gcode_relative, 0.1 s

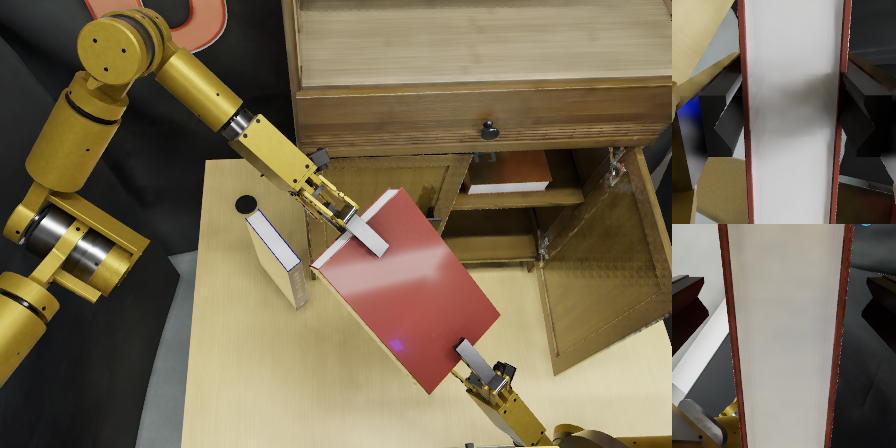R 211 -162 497, 53 60 59, 51 33 -79, 79. L 310 -57 605, -44 -69 -57, -52 -33 79, 38. Camera 6 -2 1251, 46 -2 -89, -4 -100 0

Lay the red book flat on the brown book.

T1 G91 G1 X0.4 Y1.4 Z-0.4 A0.0 B0.0 C0.0 S80.1
T2 G91 G1 X0.0 Y0.0 Z0.0 A0.0 B0.0 C0.0 S0.0
